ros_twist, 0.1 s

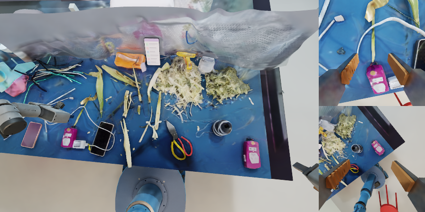R 299 -495 340, 32 1 -95, -66 -72 -23, 68. L 466 382 94, 15 -4 -99, -28 -96 -1, 47. Camera 339 -148 800, 27 10 -96, 8 -99 -9

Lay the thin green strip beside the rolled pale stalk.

right_twist: {linear: {x: 0.000, y: 0.000, z: 0.000}, angular: {x: 0.00, y: 0.00, z: 0.00}}
right_gripper: {position: 0.068}
left_twist: {linear: {x: -0.005, y: -0.009, z: -0.116}, angular: {x: 0.00, y: 0.00, z: 0.00}}
left_gripper: {position: 0.028}
